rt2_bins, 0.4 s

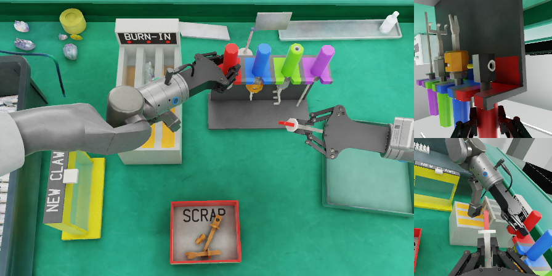R 397 -151 288, 25 96 -14, 90 -18 40, 8. L 564 -46 228, 60 -73 -34, 77 63 0, 26. Camera 155 24 838, 38 -3 -93, -2 -100 2

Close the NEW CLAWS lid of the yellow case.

0 128 128 128 128 128 128 255 128 128 134 128 128 128 255
